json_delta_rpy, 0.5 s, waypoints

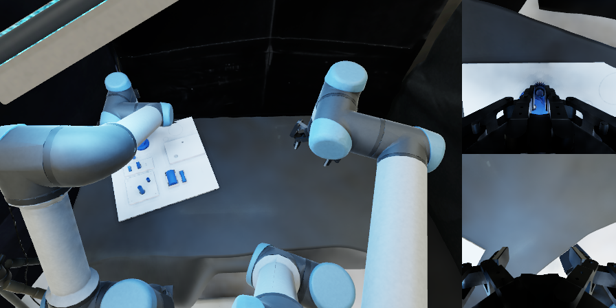R 335 -253 313, 1 1 -100, -66 -75 -1, 85. L 664 335 62, 9 3 -100, 27 -96 -1, 14. Camera -81 5 982, 54 -4 -84, -7 -100 0

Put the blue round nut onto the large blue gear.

{"right": {"position": {"x": 0.0, "y": 0.0, "z": -0.1}}, "left": {"position": {"x": 1.1, "y": 0.0, "z": -3.6}, "grip": 0.00}}
